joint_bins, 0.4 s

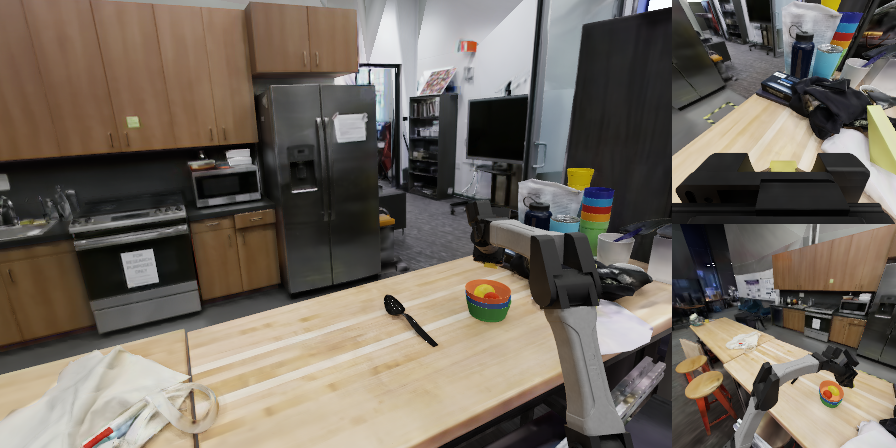R joints -22 120 113 -28 32 20, 492 -286 119, 44 -75 -49, -86 -51 1, 26. Camera -213 547 572, 87 -41 -29, -44 -90 -6

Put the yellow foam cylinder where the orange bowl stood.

136 114 111 134 121 122 0
